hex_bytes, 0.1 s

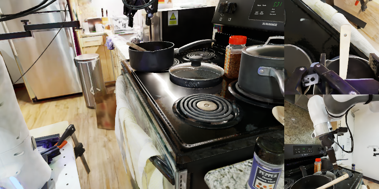R -18 73 747, -14 93 -34, -83 8 55, 76. Camera 333, -3 44 90, 100 7 0

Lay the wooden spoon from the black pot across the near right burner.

7ED8098B58007F88014C7
